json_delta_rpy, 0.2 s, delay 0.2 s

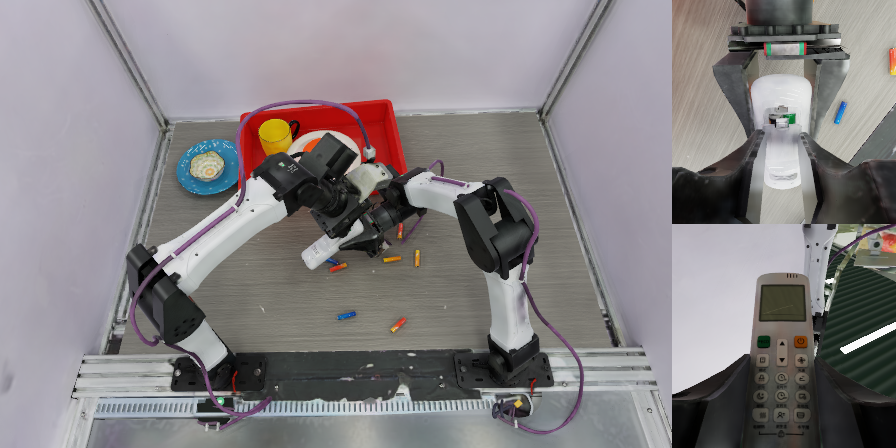R 240 39 171, -50 86 -12, -86 -51 0, 47. L 246 30 215, 24 -44 -87, -87 -50 1, 26. Camera -176 18 947, 50 3 -86, -1 -100 -4

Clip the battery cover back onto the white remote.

{"right": {"position": {"x": 0.1, "y": 0.7, "z": 0.1}, "grip": 0.41}, "left": {"position": {"x": 3.0, "y": -4.8, "z": -3.5}, "grip": 0.21}}
